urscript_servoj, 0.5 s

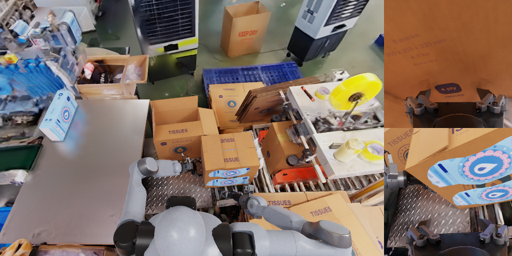R joints -72 -2 -6 127 105 -5 6, 337 -220 283, 51 44 -74, 11 -88 -46, 90. L joints 167 84 -62 -54 -76 -17 3, 568 -89 104, 30 -65 -70, -95 -12 -30, 90. Camera -114 -41 1619, 57 2 -82, 2 -100 -1
servoj([-1.2641, -0.0303, -0.1088, 2.2108, 1.8348, -0.0802, 0.1029]) # right
rq_move(0) # right
servoj([2.9176, 1.4706, -1.0824, -0.9396, -1.3230, -0.3026, 0.0496]) # left
rq_move(0) # left

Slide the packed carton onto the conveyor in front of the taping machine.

servoj([2.9445, 1.4935, -1.1442, -0.9018, -1.2981, -0.2549, 0.0692]) # left
